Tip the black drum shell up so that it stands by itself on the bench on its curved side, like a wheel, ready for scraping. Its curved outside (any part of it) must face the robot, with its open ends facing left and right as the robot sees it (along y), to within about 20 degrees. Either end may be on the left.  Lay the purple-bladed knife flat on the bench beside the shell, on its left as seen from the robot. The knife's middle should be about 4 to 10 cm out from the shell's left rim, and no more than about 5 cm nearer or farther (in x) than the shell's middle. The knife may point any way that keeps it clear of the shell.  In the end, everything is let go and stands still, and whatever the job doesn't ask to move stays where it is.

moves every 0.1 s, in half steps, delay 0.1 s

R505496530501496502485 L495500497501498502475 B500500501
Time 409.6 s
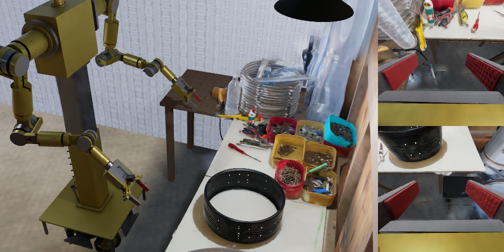C535 R458811565571567477470499405085e321754604 L520815765569569478470500405085e388755812 E500545

R513490559501490502485 L489502497501496504475
R518484589499486504489e506500479 L485500492500496506482
R518482610500484506500e516500472 L480502492501496508500
R522480623500480506505 L479500488501494508506
R522478623500480506500 L477498486501494510500
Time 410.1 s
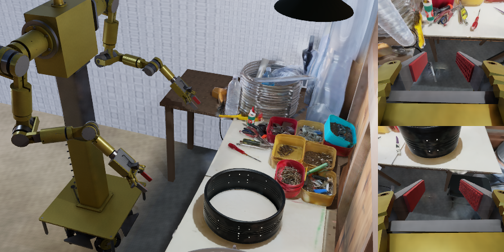C535 R461809589569571486483497402068e325754602 L516814762566572481473500404057e388755808 E500545

R525478624502480506500e544498488 L472496484501494510500
R524478622502480506500e553496477 L471496480501492510500
R522476623498480507500 L465496477502490514500e515500487
R523476625500480506500 L465494476502490514500e521500493
R526476628502480506500e573488498 L466494477504492513500
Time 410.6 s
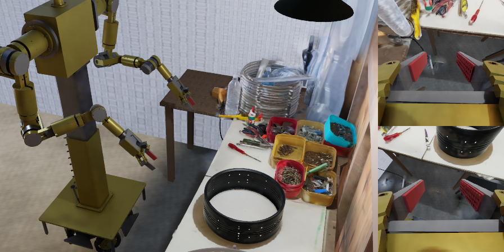C535 R466803622565576498502496400068e338753604 L508812756559580487480500402057e389755802 E500545

R524476622502482506500e581482491 L465494476502492514500
R524474622500480506500 L466494477502492512500e521498487
R524476620500480506500 L470494478502492512500e527498500
R525476624500480506500 L475496481503496510500
R524476622500482506500e582466533 L477496486502494508500
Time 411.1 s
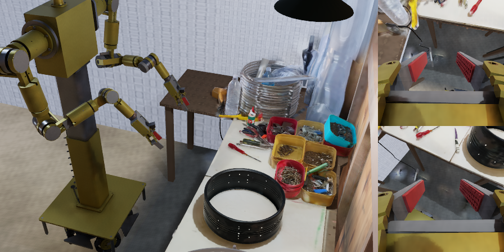C535 R471798655557581510520498402068e357749610 L500809750551585492486500401057e395754798 E500545

R524474620502482506500e581460529 L479498488501494508500e523498499
R522476615499482504500 L482498489501496508500e531498511
R519480593499486504500 L487498492502498506500
R515484573501490504500 L489500493501496504500
R510488539e529480505 L491502499e511500507
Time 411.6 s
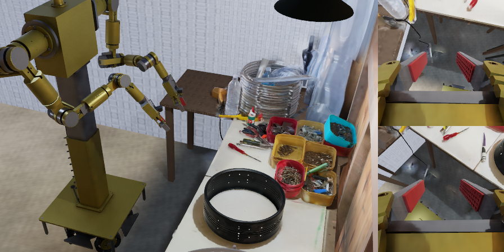C535 R475794682550584518534500406068e372741620 L496808747547588495489500401057e399754796 E500545

R505496509e515490489 L496504501e511500513
R504500499 L499504503
L497504503
L497504503
L497504503
L497502503
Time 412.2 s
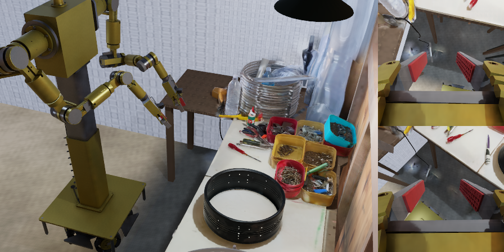C535 R476793685550584519535500406068e376738620 L496808746546588495490500401057e400754797 E500545

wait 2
B504498500
B509496500
B513494500
B516492500
B517491500
B518491500
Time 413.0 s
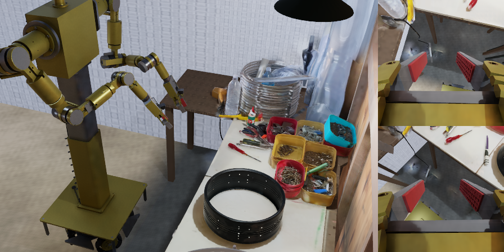C535 R479793682550584519535500406068e378738618 L498808744546589496490500401057e403754795 E500545

B518491500
B518492500
B518492500
B518492500
B518492500
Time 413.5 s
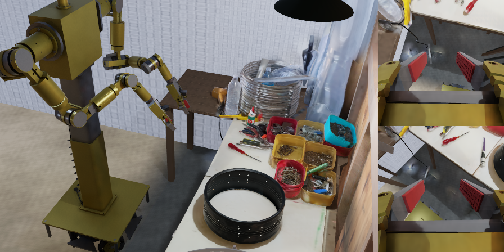C535 R484793678550584519535500406068e383738614 L503808740546589496490500401057e408754790 E500545

B518491500
B517491500
B517491500
B517491500
B518492500
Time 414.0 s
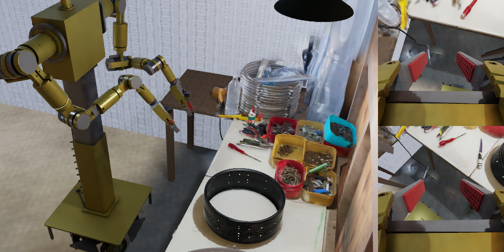C535 R488793674550584519535500406068e388738610 L508808736546589496490500401057e412754786 E500545

B518492500
B518492500
B518491500
B517491500
B517491500
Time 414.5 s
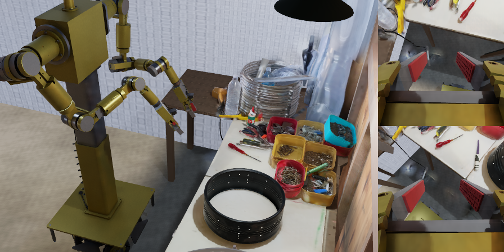C535 R493793670550584519535500406068e392738606 L512808732546589496490500401057e417754782 E500545

B517492500
B518492500
B518492500
B518491500
B518491500
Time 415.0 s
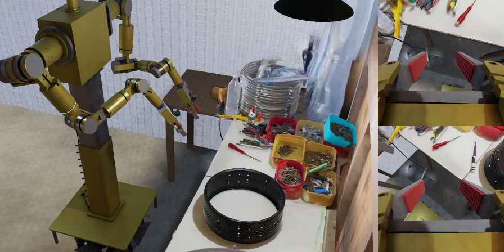C535 R498793666550584519535500406068e397738601 L517808728546589496490500401057e422754778 E500545

B518491500
B518491500
B518492500
B517492500
B517492500
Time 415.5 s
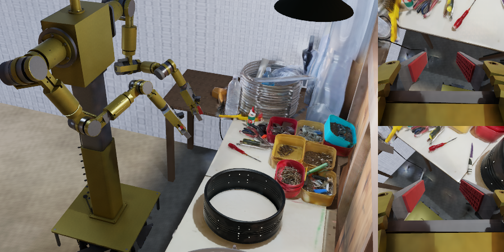C535 R502793661550584519535500406068e402738597 L522808723546589496490500401057e426754774 E500545

B517492500
B518491500
B518491500
B518491500
B518491500
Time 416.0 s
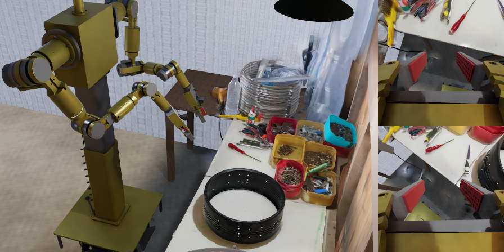C535 R507793657550584519535500406068e406738593 L526808719546589496490500401057e431754770 E500545

B518492500
B517492500
B517492500
B517491500
B518491500
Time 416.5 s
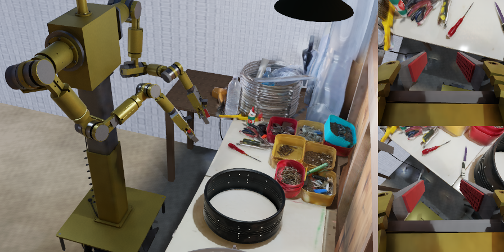C535 R512793653550584519535500406068e411738589 L531808715546589496490500401057e436754766 E500545

B518491500
B518491500
B518492500
B518492500
B518492500
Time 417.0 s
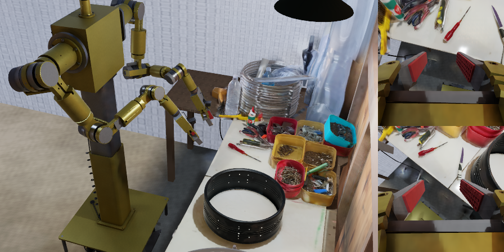C535 R516793649550584519535500406068e416738585 L536808711546589496490500401057e440754761 E500545

B518492500
B517491500
B517491500
B517491500
B518491500
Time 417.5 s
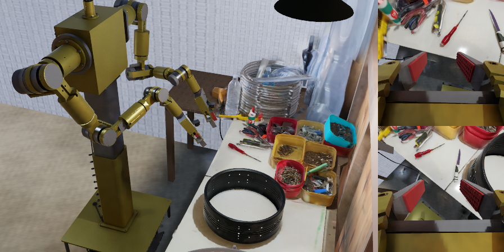C535 R521793645550584519535500406068e421738581 L541808707546589496490500401057e445754757 E500545

B518492500
B518492500
B518492500
B517491500
B517491500
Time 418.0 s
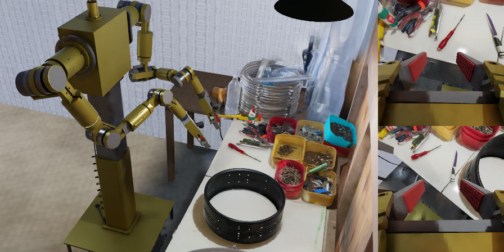C535 R526793641550584519535500406068e425738577 L545808703546589496490500401057e450754753 E500545

B517491500
B518492500
B518492500
B518492500
B518491500
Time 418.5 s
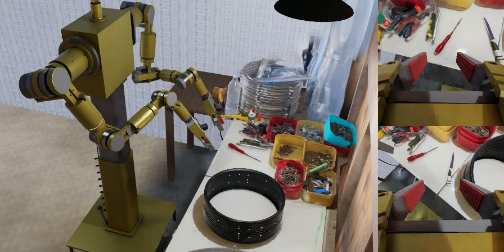C535 R531793637550584519535500406068e430738572 L550808699546589496490500401057e455754749 E500545

B518491500
B518491500
B518492500
B517492500
B517492500
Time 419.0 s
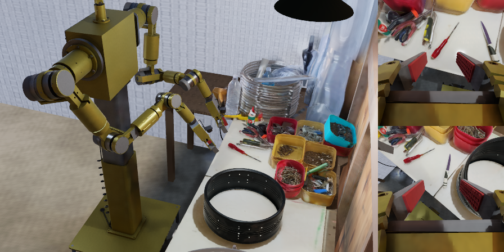C535 R535793632550584519535500406068e435738568 L555808694546589496490500401057e459754745 E500545

B517491500
B518491500
B518491500
B518492500
B518492500
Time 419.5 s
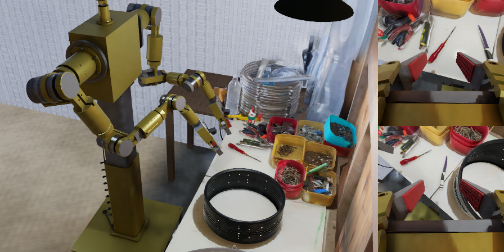C535 R540793628550584519535500406068e439738564 L559808690546589496490500401057e464754741 E500545

B517492500
B517491500
B517491500
B518491500
B518492500
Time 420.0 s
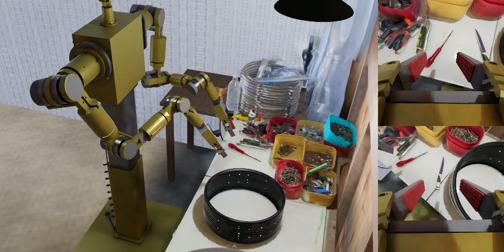C535 R545793624550584519535500406068e444738560 L564808686546589496490500401057e469754737 E500545

B518492500
B518492500
B518491500
B518491500
B518491500
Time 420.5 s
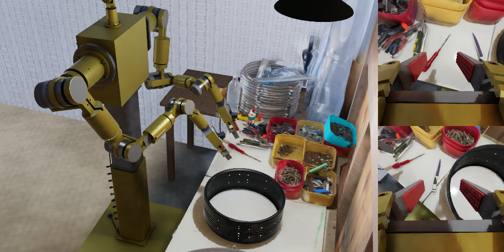C535 R549793620550584519535500406068e449738556 L569808682546589496490500401057e473754732 E500545

B517491500
B517492500
B517492500
B513494500
B509496500
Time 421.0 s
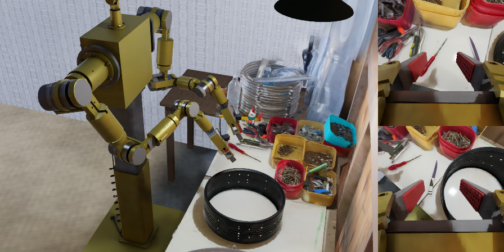C535 R554793616550584519535500406068e453738552 L573808678546589496490500401057e477754729 E500545

B505497500
hold
hold
hold
hold
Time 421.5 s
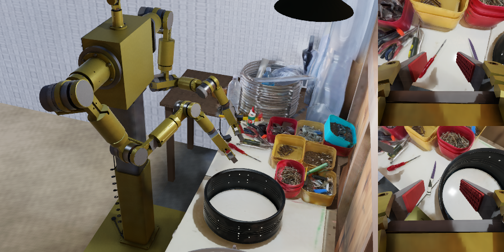C535 R555793615550584519535500406068e454738551 L574808677546589496490500401057e479754728 E500545

hold
hold
hold
R499520504
R499538511
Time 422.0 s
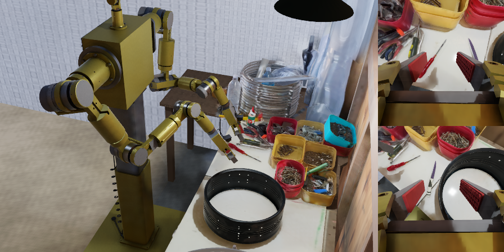C535 R555794616551584519535500406068e454739551 L574808677546589496490500401057e479754728 E500545

R501554510
R503564510498498501500
R504566507
R508564504
R507554502500500500462
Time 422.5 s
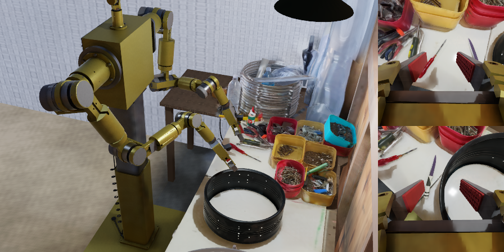C535 R557811618551584519536499407068e453739553 L574808677546589496490500401057e479754728 E500545

R507546502500500500463
R505536503500500500471
R503530501500502500491
R503516501500500500477
R500504500500500500474
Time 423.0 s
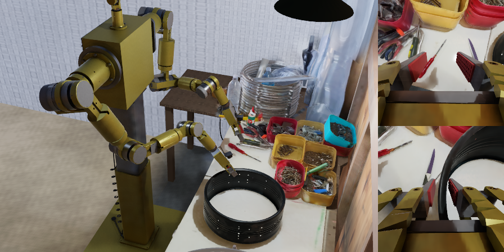C535 R558820618551584518535499406019e453739555 L574808677546589496490500401057e479754728 E500545

R500500500500500500482
R498500501500498500486
R500500500500500500486
R500500500498500501486
hold
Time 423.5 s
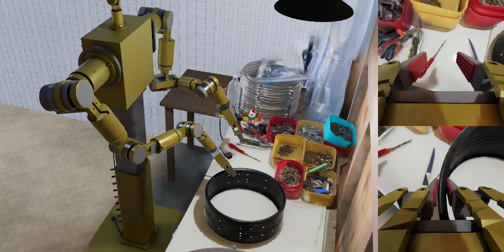C535 R558820618551584519535500406015e453739554 L574808677546589496490500401057e479754728 E500545

hold
R503482495507500502490
R505464488511500503490
R508444479516500505490
R510428472521500508490
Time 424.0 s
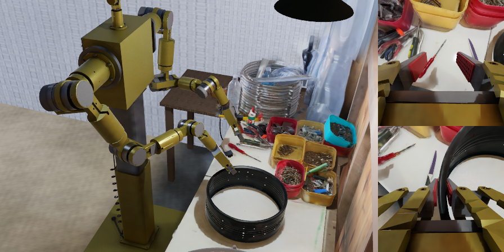C535 R557813617547584526536509407014e454738549 L574808677546589496490500401057e479754728 E500545

R511410467526502509490
R507402462526502510490e530472415
R513398462526506509490e533464414
R518400457524510509490
R528404455528516508490
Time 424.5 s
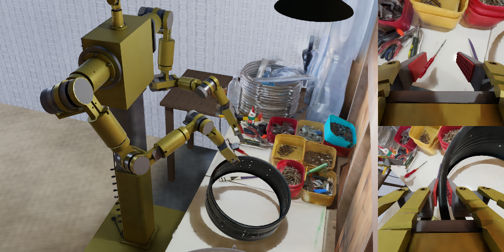C535 R560787607542580544529534411014e458734531 L574808677546589496490500401057e479754728 E500545

R538406454530522507490
R543414451530524507490e509476451
R549420449533528504490e504482453
R543432444532530502490
R536438449532532502490
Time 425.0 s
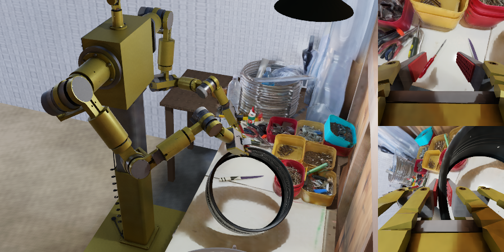C535 R572765594550566555505562421014e458731522 L574808677546589496490500401057e479754728 E500545

R526444456534532500490
R519448460533530498490
R507460464535530497490
R500462466536528495490
R490476474540522500490
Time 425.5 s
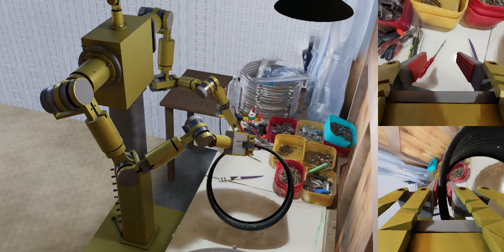C535 R576751583569546556487584447014e447739522 L574808677546589496490500401057e479754728 E500545

R488484476542518501490
R487498479545512503490
R485510480544506505490
R488518476537504505490
R488518476532504500490
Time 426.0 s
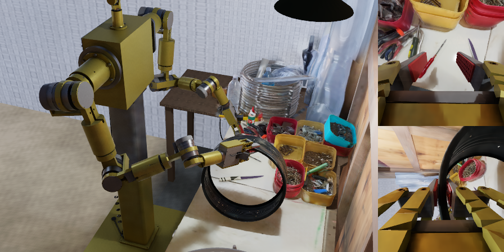C535 R573750577574524563483597484014e434746524 L574808677546589496490500401057e479754727 E500545

R489518478525504498490
R490516482521504500490
R495514491511502501490
R499514498
R501510502
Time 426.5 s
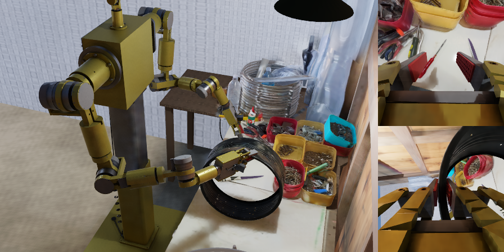C535 R571754573576514563484599497014e429748524 L574808677546589496490500401057e479754727 E500545

R501508504
R499504504
hold
hold
hold
R501500502503498501514 L491504478499496503492
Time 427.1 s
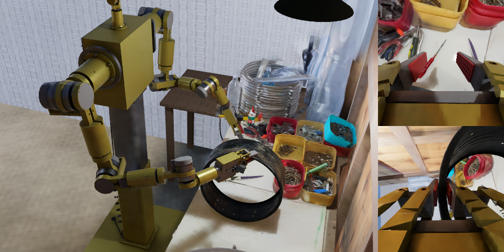C535 R571755573576513563484599498014e429748525 L574808677546589496490500401057e479753726 E500545

R501502502503500501510 L482508457499492503492
R500502500500500500526 L471512429499488504494e518492458
R500500500500498500519 L462514407500486506500e529486445
R495502485500500500524 L460514395502486506500
R489500472500500500515 L457514392500484506500
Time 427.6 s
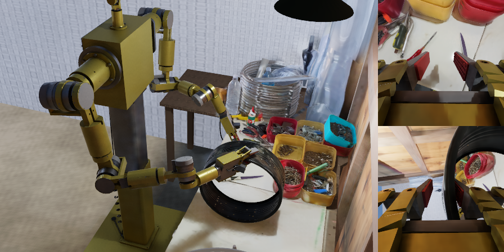C535 R572754572576512564484599499043e428748523 L566812658542591501503500400048e482750714 E500545

R480500452500500500510 L458520394498484507500e525468427
R475498434 L462522399500484506500e545462437
R460496420 L485536433501490502500
R445492412 L506552467500496500500
R440492423 L509550489e539488502
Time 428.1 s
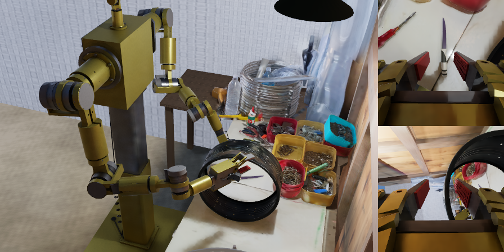C535 R562752555576512564484599500051e422747516 L559822637538593506516500401048e489743699 E500545

R440494442 L511538503e540492513
R453496458 L513514502
R466498471 L503502503
R483498486 L500500500e517498507
R497500497 Le517496507
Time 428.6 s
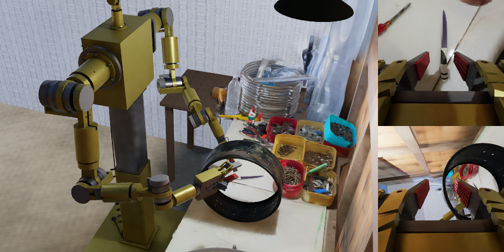C535 R551751545576512564484599499051e412747511 L560826637537593505516500401048e494742700 E500545

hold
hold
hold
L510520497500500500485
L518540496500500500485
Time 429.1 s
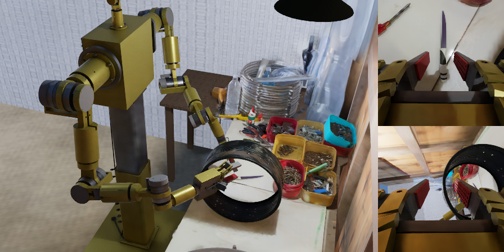C535 R551750544576512564485599499051e412747511 L561828637538592506515500401045e496741700 E500545

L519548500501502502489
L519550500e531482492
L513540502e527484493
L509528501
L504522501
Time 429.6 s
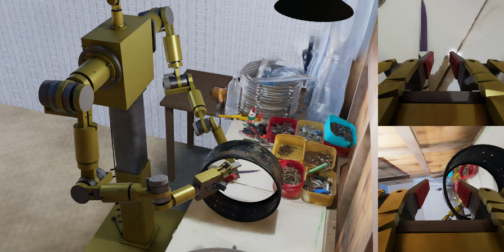C535 R551750544576512564485599499051e412747511 L565840636537593505515500401031e501738698 E500545

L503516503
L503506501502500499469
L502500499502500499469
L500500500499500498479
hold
